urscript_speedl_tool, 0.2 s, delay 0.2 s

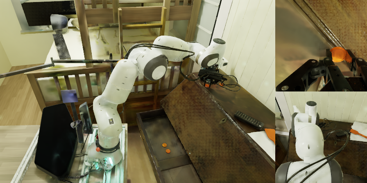R 474 712 1024, 10 98 19, -89 0 46, 30. Camera 1015, 0 60 80, 100 0 0

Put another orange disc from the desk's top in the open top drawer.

speedl(in_tool([0.113, 0.066, 0.052, 0.05, 0.06, 0.20]), a=5)
rq_move(255)
